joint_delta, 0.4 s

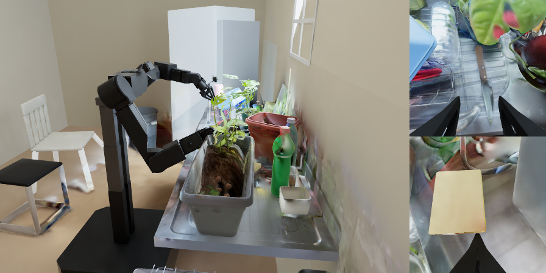R joints -29 0 17 -85 16 -47 80, 542 -210 18, 59 -36 -73, -54 -84 -2, 0. L joints 41 -88 -45 124 88 31 -45, 389 401 172, 66 -5 -75, -7 -100 1, 48. Camera 545 -1481 608, -10 93 -34, 99 11 0

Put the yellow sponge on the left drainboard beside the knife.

R513494509483511501491541 L500500500500500500500501
